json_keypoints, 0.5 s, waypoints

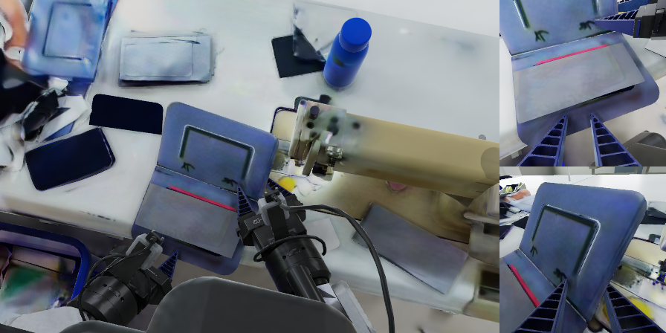R 350 27 24, 74 58 -35, 59 -80 -7, 46. L 204 149 12, 68 -31 -66, -42 -91 0, 32. Camera 139 -15 1134, 21 5 -98, 21 -98 0
{"right": {"points": [261.6, -42.3, 66.4, 330.2, 53.6, 26.5, 369.6, 0.5, 21.7]}, "left": {"points": [122.0, 187.0, 91.8, 192.8, 126.0, 12.3, 214.5, 173.0, 12.4]}}

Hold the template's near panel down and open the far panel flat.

{"right": {"points": [251.2, -61.0, 57.2, 327.7, 30.2, 21.4, 359.4, -24.5, 8.1]}, "left": {"points": [120.6, 187.5, 90.7, 190.7, 126.5, 10.4, 212.5, 173.8, 10.4]}}
